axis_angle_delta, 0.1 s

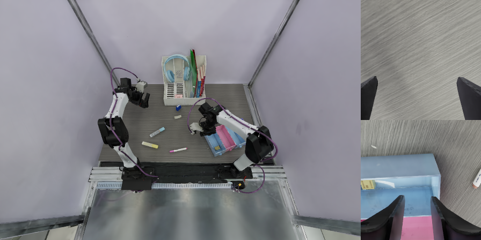R 234 -145 114, -5 21 -98, 96 29 2, 30. L 448 301 164, 51 -31 -80, -50 -87 2, 88. Camera -167 10 966, 50 2 -86, 0 -100 -3

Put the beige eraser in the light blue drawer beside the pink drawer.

right position: 2.7 4.0 0.2; rotation: 0.99 0.00 -0.14 3.3; gripper: 3.5
left position: 0.0 0.0 0.0; rotation: -0.80 -0.42 -0.44 0.1
